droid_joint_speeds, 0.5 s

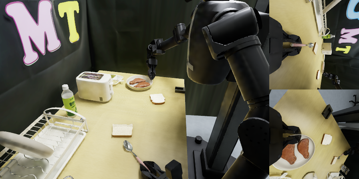R joints -32 -49 39 -30 4 -76 77, 310 -378 40, -14 59 -80, 83 51 23, 3. L joints 25 38 -9 -48 43 -56 -57, 235 377 14, 72 -63 -28, -66 -75 0, 13. Camera 171 805 662, 20 -83 -52, -97 -23 0

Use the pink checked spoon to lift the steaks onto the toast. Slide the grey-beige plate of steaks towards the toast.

[0.13, -0.08, -0.02, -0.28, -0.04, 0.18, -0.05, 1.00, 0.24, 0.16, 0.03, -0.36, -0.03, 0.11, 0.23, 1.00]
